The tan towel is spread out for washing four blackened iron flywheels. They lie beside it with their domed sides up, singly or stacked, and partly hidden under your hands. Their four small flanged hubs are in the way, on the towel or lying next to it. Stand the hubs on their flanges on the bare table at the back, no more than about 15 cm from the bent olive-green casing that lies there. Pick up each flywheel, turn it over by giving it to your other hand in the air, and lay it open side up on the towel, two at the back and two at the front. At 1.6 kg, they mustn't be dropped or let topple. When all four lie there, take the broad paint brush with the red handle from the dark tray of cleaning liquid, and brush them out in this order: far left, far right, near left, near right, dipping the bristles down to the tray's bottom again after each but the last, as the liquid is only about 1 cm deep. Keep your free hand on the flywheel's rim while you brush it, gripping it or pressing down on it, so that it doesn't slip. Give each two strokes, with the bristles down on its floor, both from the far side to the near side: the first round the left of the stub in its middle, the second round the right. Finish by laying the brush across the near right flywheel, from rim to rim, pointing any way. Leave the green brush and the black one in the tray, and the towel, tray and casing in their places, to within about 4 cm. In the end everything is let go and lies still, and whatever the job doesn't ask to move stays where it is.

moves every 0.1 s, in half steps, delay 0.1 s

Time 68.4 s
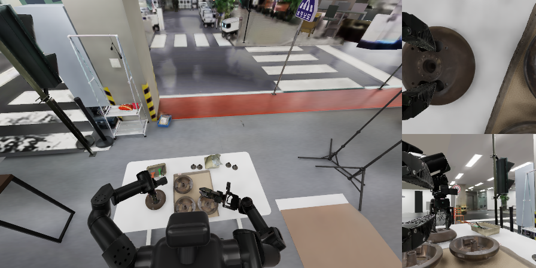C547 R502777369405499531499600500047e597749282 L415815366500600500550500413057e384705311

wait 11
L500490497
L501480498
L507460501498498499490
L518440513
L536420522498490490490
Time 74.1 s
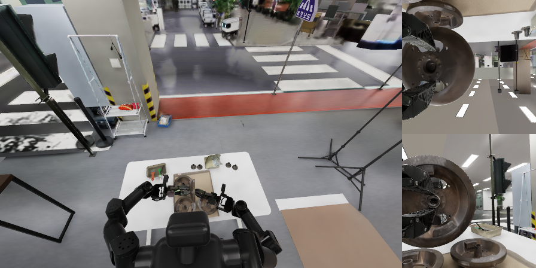C547 R492777367406499535499600500024e592753279 L490777368600500507500400500057e395731307

R500500500500500500477
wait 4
L501500498500500500514
L501500498500500500509
L501502498500500500508
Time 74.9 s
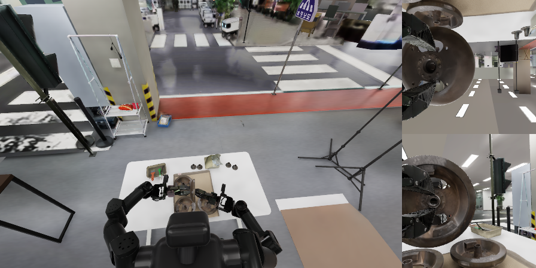C547 R492777367406499535499600500024e592753279 L490777368600500507500400500060e395731307

L500506497
L500506497
L500506497
L500506497
L497506497499500502509
L494506498499500502509
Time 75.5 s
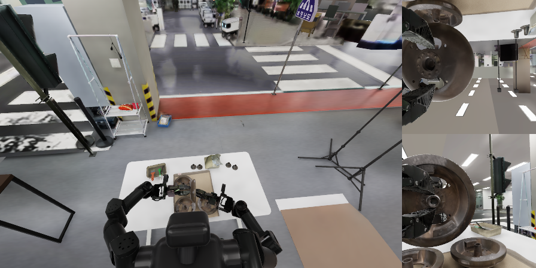C547 R492777367406500535500600500024e592753279 L490776368600500507500400500066e395731307

R500496500 L488506495499500502518
R500492503 L481506497499500502513
R502490504 L470510498500500503508
R500486506 L463520498500500506500
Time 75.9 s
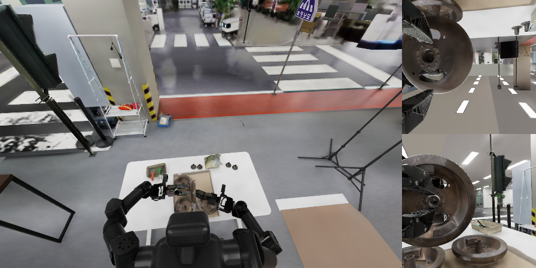C547 R492779367406501535501600499024e592753279 L488774368600497507497400500083e395730307

R501486508504498498490 L457526495498500509500
R504488514505498491490 L458528494496500507500
R511498527506496474490 L430528496498498512500
R514502536510494464490 L405530498497498516500
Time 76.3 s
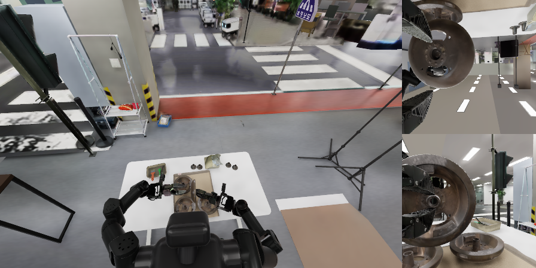C547 R493780368406507534508600500024e593752281 L481773368600497506497400499084e392728306

R522502552513490451490 L388534518498492537460
R523504556515488442490 L392540532497486553460
R527504564516488438490 L396532540500486560466
R527500567516490438490 L403534538500486562484
